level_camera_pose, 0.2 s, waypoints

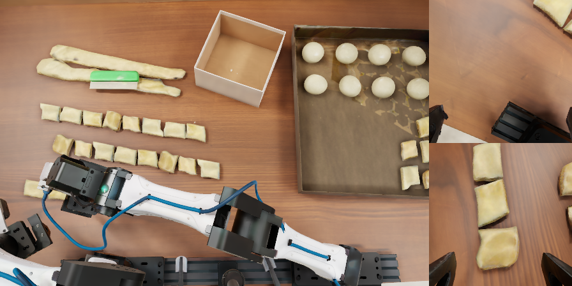R -325 843 145, -59 80 13, 22 1 97, 68. L -406 791 22, -9 98 17, 86 -1 51, 94. Camera 919, -1 96 29, 100 1 0
R419711286441580513522501597068 L398698255491598517586499551094

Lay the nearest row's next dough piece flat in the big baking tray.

R414708286439578515525500597070 L398698255491598516586499551094
